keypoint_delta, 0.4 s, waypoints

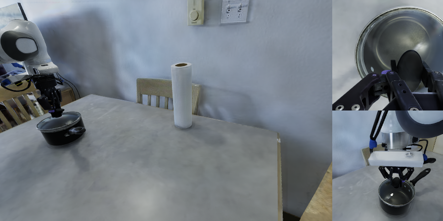R -493 301 615, 0 100 -7, -14 7 99, 37. Camera 428, -3 47 88, 100 7 0

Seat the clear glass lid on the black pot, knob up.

R499510494505504487497497543
